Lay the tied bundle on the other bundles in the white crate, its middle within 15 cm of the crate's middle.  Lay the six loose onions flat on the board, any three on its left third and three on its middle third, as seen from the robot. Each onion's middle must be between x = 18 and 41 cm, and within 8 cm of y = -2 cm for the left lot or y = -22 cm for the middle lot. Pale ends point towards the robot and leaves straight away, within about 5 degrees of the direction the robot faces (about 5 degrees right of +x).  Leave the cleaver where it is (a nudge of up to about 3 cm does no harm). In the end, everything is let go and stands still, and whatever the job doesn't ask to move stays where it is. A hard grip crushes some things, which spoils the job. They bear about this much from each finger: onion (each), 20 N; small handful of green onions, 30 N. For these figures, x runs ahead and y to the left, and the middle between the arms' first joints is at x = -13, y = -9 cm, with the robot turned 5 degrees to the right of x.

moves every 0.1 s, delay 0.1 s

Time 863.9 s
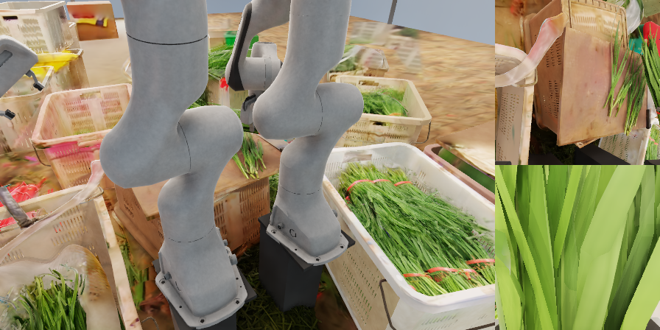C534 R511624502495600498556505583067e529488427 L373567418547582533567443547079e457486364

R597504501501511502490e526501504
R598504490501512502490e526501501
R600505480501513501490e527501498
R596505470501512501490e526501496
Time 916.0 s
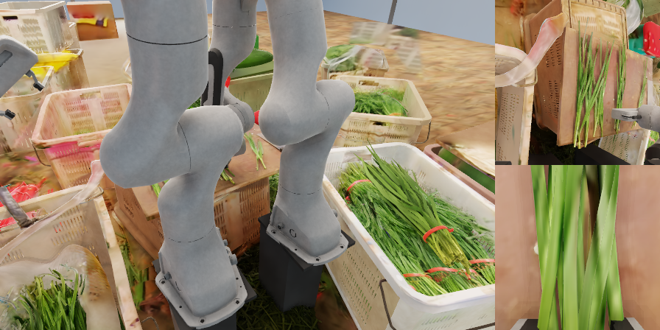C534 R476649469500600500587500549039e507497438 L373567418547582533567443547079e457486364

R516457514500503500500
R524480518500506500500
R526500523499507501500
R515499515500504501500
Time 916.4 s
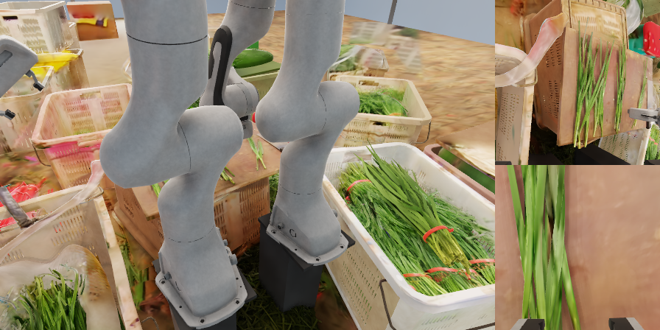C534 R481636474500600500589500545039e519490428 L373567418547582533567443547079e457486364

R513495515500504500500
R517497517500506500500
R528497526500507500500
R519499518500504500500
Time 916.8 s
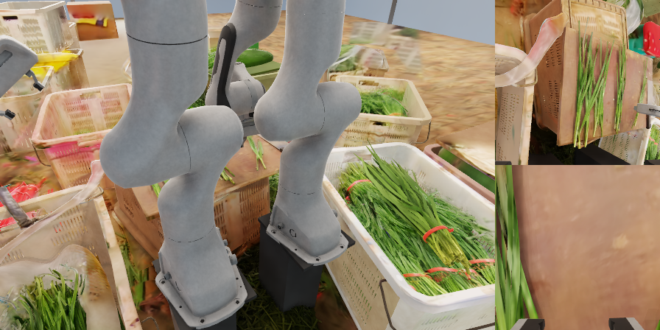C534 R491635483500600500593500536039e521490430 L373567418547582533567443547079e457486364

R514499515499504500500
R517499518499505500500
R526497525500506500500
R518499518500504500500
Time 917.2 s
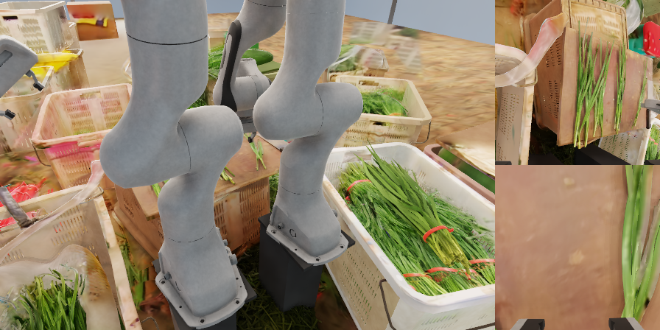C534 R499634491500600500596500529039e524490432 L373567418547582533567443547079e457486364

R510500511500503500500
R509500511500503500500
R513499513500503500500
R511500510499502500500
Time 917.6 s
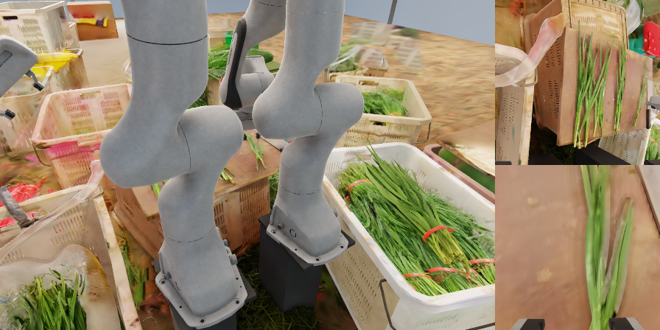C534 R504634496500600500597500524039e525491434 L373567418547582533567443547079e457486364

R506500507499502501500
R505500507
R505500506500501500500
R504500505500502500500
